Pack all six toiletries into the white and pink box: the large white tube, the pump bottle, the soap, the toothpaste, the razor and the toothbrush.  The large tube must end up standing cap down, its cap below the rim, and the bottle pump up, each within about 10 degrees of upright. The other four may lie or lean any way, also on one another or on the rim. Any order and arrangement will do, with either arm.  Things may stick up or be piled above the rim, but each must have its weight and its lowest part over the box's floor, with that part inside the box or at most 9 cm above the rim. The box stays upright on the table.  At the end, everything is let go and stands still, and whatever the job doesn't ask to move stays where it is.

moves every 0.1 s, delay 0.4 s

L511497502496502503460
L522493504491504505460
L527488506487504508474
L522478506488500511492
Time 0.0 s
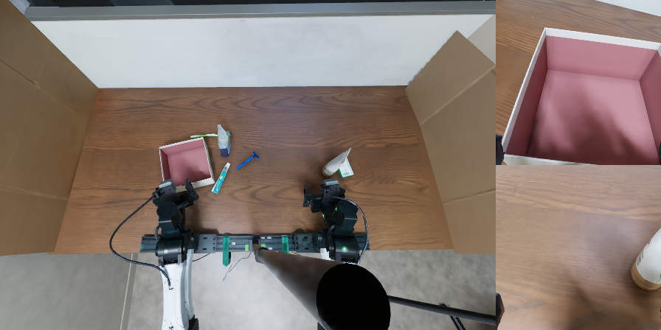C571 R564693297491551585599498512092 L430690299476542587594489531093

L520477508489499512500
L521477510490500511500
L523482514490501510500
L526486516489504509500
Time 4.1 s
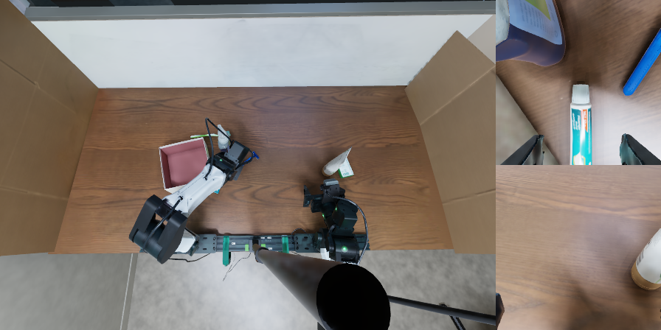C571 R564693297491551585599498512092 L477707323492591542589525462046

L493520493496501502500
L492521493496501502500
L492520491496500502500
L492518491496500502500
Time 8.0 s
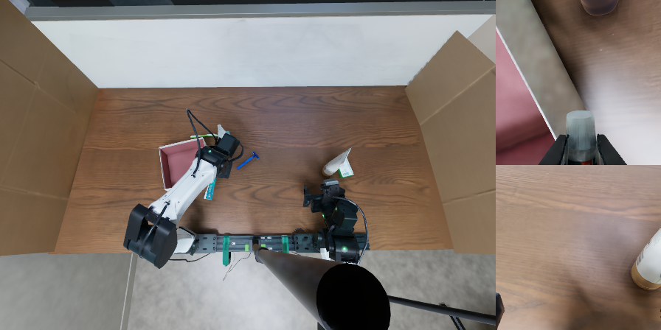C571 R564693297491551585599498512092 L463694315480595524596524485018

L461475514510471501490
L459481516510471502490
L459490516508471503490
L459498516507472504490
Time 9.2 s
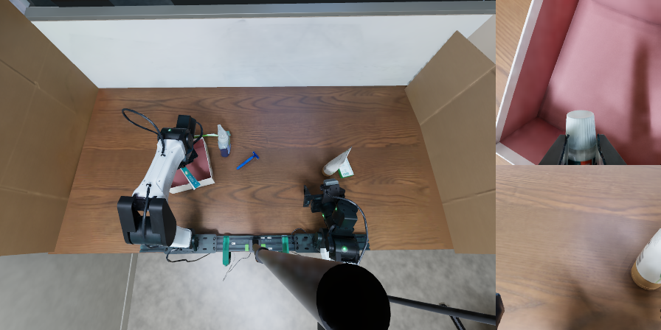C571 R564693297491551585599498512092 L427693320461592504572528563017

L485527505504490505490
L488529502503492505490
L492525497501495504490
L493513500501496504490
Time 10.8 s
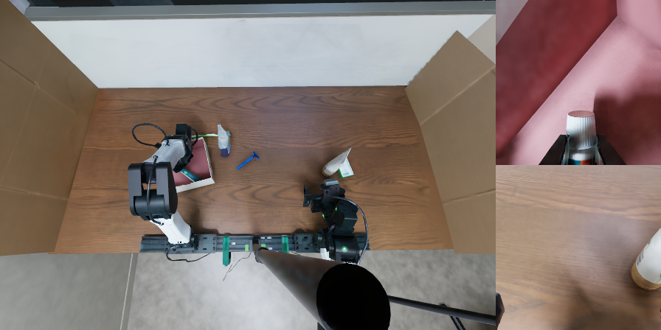C571 R564693297491551585599498512092 L418718324456590500553527580017

L494498502502498503490
L494498502502498503490
L494498501501498503490
L496499501
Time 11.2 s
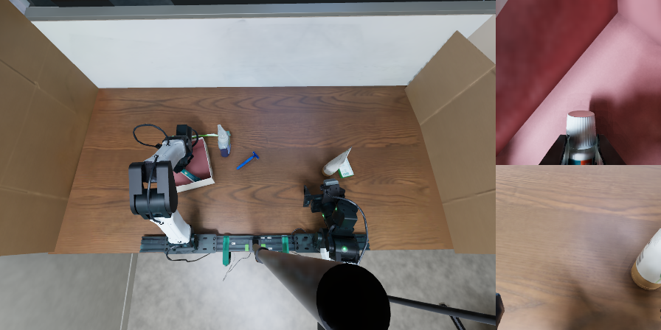C571 R564693297491551585599498512092 L418718324456590499553527580017

L498499501
hold
hold
hold
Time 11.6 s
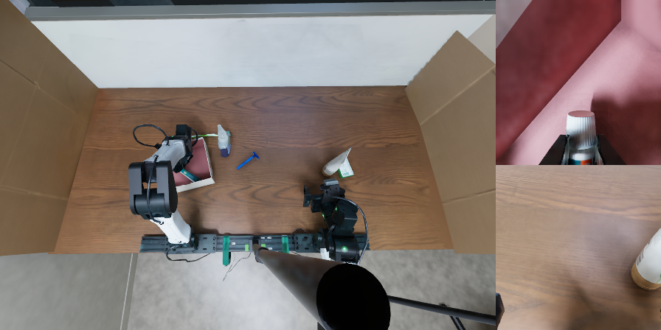C571 R564693297491551585599498512092 L417718325453589500551527581017

hold
L500500501500501499514
L500499502500501499513
L500499501500501499511
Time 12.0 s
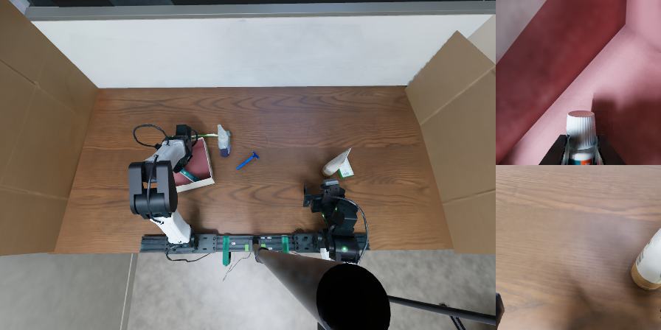C571 R564693297491551585599498512092 L417718325453588500551528582017

L501499502
L501500502
L501500502
L501484502
L501469502
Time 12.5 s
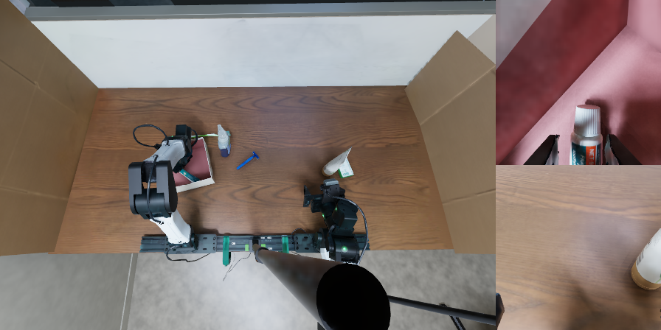C571 R564693297491551585599498512092 L416718324453588499550528582029

L503453508
L504441515505500500500
L509441528511498498506
L513447535514495497506
L517456537517491493500
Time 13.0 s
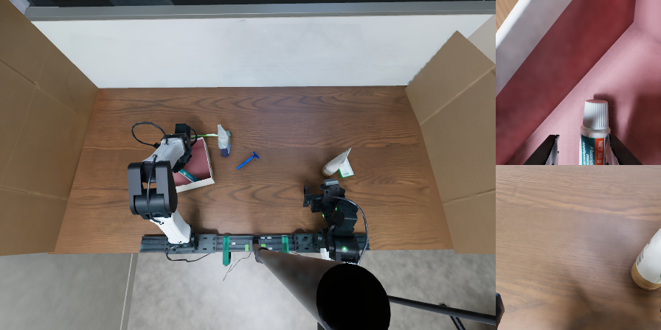C571 R564693297491551585599498512092 L416713323453588495551532580029

L521464536519489490500
L523475533517487487500
L525482531515485485500
L528490533513484483500
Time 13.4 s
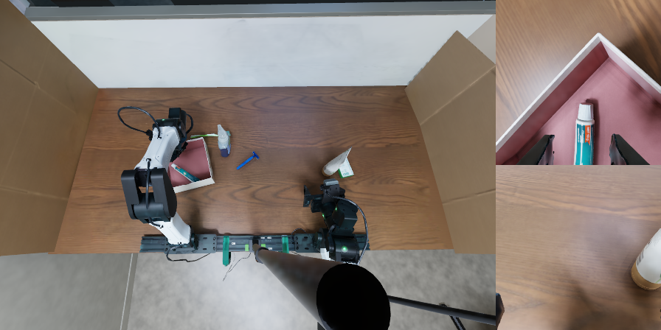C571 R564693297491551585599498512092 L417695333454589503548522585035

L531495533511483482500
L533502533507482481500
L535507532505482480500
L536513531502481480500
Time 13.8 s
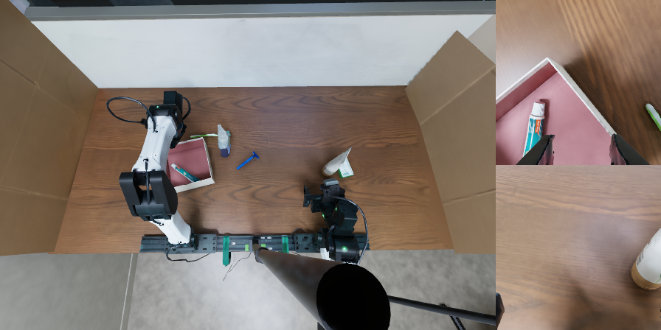C571 R564693297491551585599498512092 L422686344463592514538501593035

L536517528499481480500
L529513519499486485500
L526513515498487487500
L525511513497488488500
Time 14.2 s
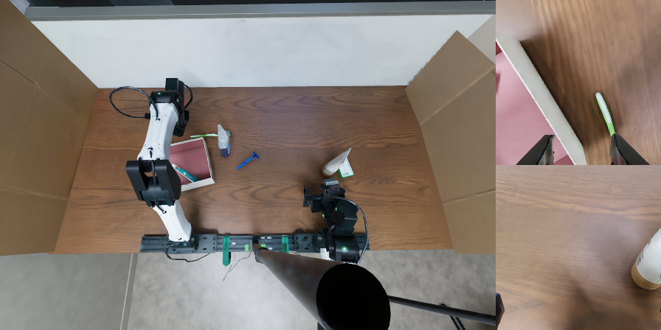C571 R564693297491551585599498512092 L429688355477596514521491597035

L525512516497488489500
L521512510497491491500
L518512506497493492500
L515510503497494493500
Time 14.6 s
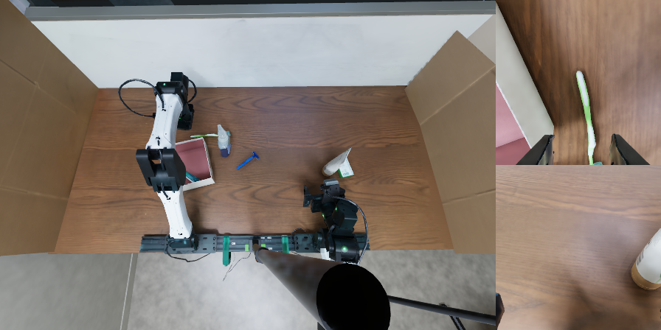C571 R564693297491551585599498512092 L435692361487599508506492600035

L513510502497494494500
L512512501497495494500
L511511500497495494500
L510510500497495495500
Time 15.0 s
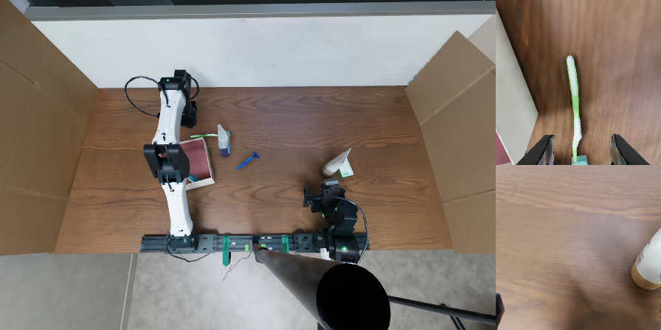C571 R564693297491551585599498512092 L438696364493600504498495600035

L510510500497495495500
L509509500497496495500
L508507499497497496500
L508504499498497497500
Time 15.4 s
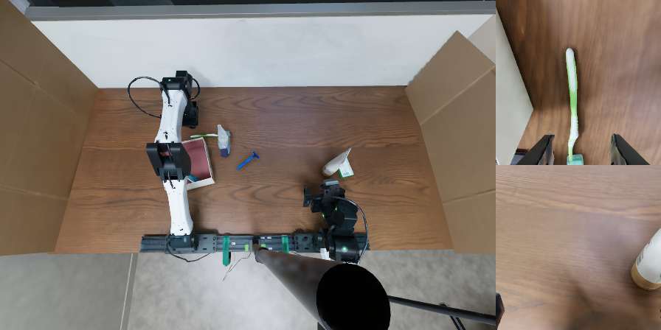C571 R564693297491551585599498512092 L440699365496600502494498600035

L508502499499498497500
L507502499499498497500
L507502499499499498500
L506502499
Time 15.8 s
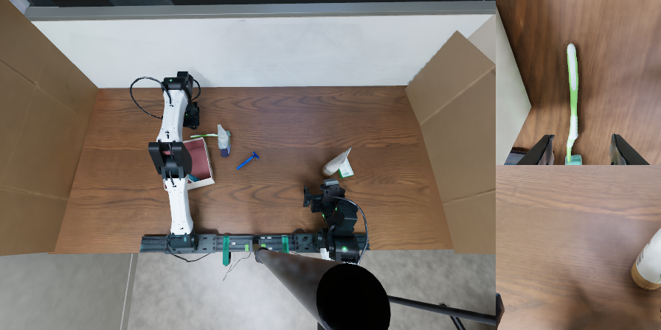C571 R564693297491551585599498512092 L440701365498600500492500600035

L503501499
L503501499
L502500500
hold
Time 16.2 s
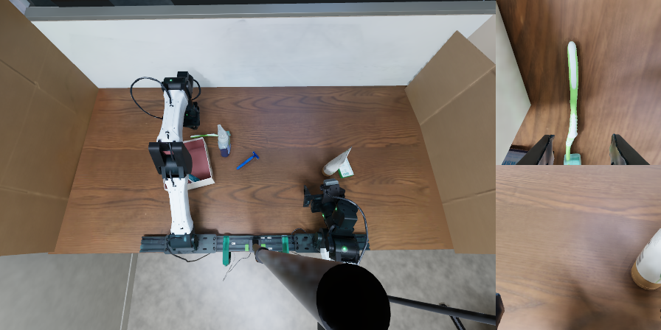C571 R564693297491551585599498512092 L441701365499600500491500600035

L507509498
L512518497
L511528493499502500500
L507524494
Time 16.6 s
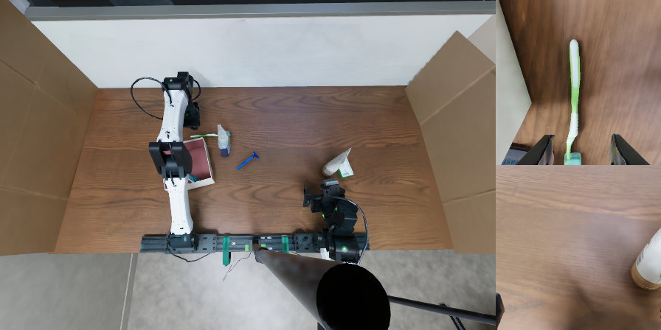C571 R564693297491551585599498512092 L441701365499600499490501599035

L501516496
L499508498
L499503499503501500500
L499496499
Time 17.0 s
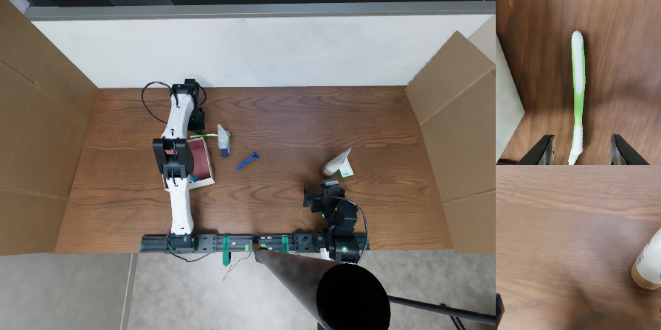C571 R564693297491551585599498512092 L445714364500600496492504600035

L499495500503501500500
L499497500503500500500
L499499499
L499499499
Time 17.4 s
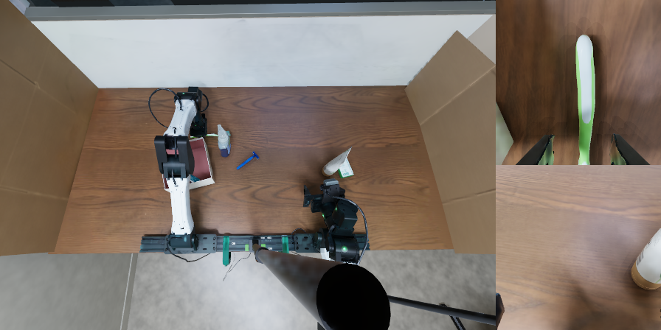C571 R564693297491551585599498512092 L445721363500600495492505600035

L499498499
L499499499
L499500499
L499500499
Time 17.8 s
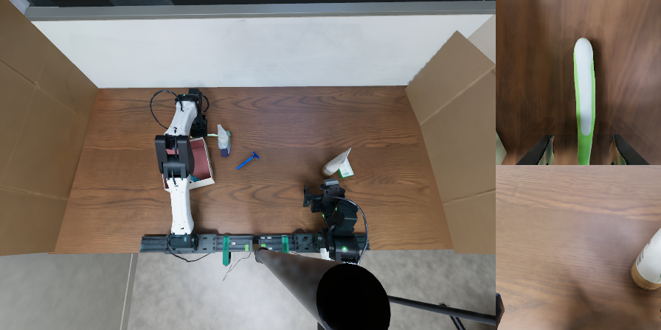C571 R564693297491551585599498512092 L445723363500600496492504600035

L499499497
L499499496
L499499496
L499499496
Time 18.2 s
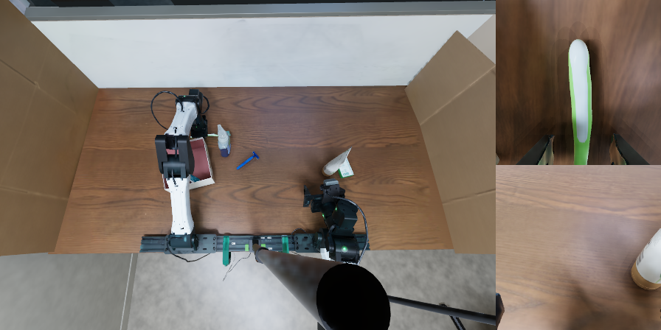C571 R564693297491551585599498512092 L445724364500600498492502600035

L499499496
L499499496
L499499496
L499499497
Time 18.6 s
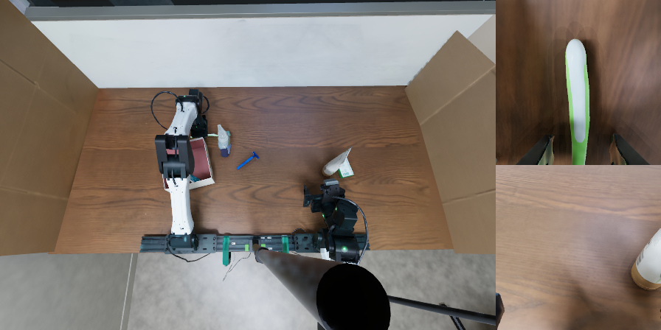C571 R564693297491551585599498512092 L445724364500600498492502600035

hold
hold
hold
L499499500500500500465
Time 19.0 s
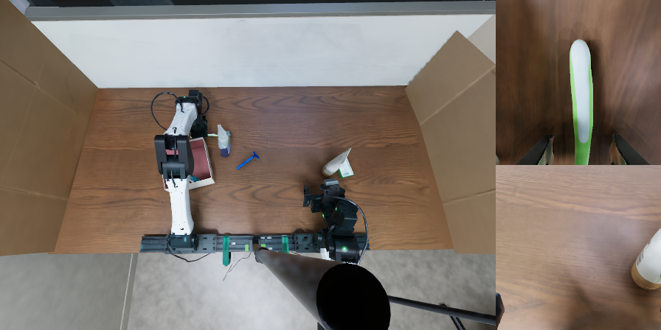C571 R564693297491551585599498512092 L445724364500600499492501600035

L499500500500500500465
L499500500500500500488
L499500501500500500493
L496483501500500500493
